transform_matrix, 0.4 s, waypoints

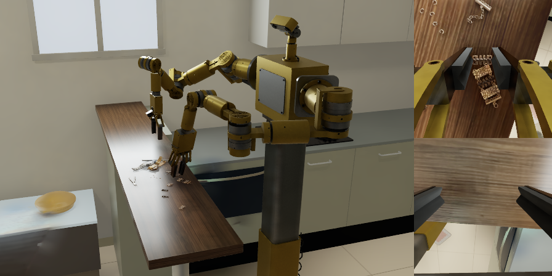R 433 -454 44, 2 1 -100, 5 -100 -1, 91. L 451 -34 28, 9 -32 -94, -97 -25 0, 26. Camera 946 1674 835, -33 -88 -34, -94 35 0
right matrix: 0.998 0.051 0.023 0.433 0.051 -0.999 0.012 -0.454 0.023 -0.011 -1.000 0.044; gripper: 0.091
left matrix: 0.234 -0.968 0.087 0.451 -0.912 -0.250 -0.325 -0.034 0.336 -0.003 -0.942 0.028; gripper: 0.026

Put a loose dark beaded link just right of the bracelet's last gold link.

right matrix: 0.998 0.051 0.024 0.434 0.051 -0.999 0.011 -0.455 0.024 -0.010 -1.000 0.044
left matrix: 0.231 -0.969 0.087 0.447 -0.910 -0.247 -0.333 -0.041 0.344 -0.002 -0.939 0.027; gripper: 0.019
